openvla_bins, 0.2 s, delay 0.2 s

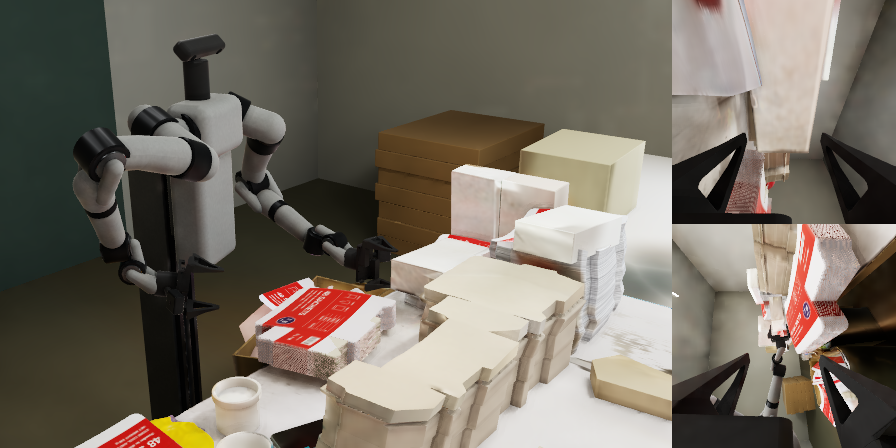R -270 146 1738, 97 10 21, -17 93 31, 89. L 143 111 1941, 79 17 -59, 2 -97 -25, 89. Camera 881, 0 -94 -34

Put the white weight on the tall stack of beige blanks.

128 128 128 128 128 128 252 135 129 122 128 128 128 253
